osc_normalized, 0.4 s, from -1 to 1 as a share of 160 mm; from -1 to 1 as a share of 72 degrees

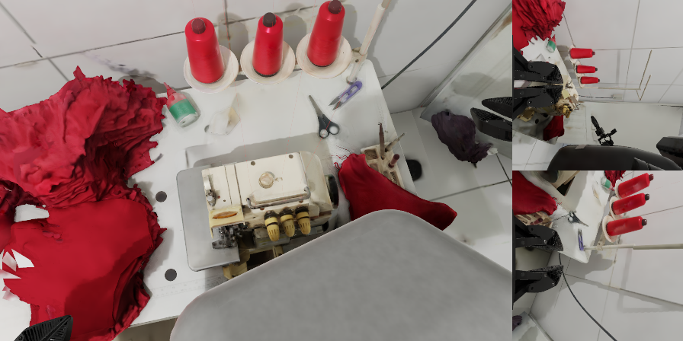R 384 -448 222, 76 30 -58, 39 -92 3, 25. L 149 291 324, 64 -76 -8, -77 -64 0, 0. Camera 148 31 856, 29 -6 -95, -19 -98 0

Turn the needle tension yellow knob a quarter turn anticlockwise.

[-0.055, 0.270, -0.098, -0.046, -0.025, 0.144, 0.48, 0.000, 0.000, 0.000, 0.000, 0.000, 0.000, 1.00]
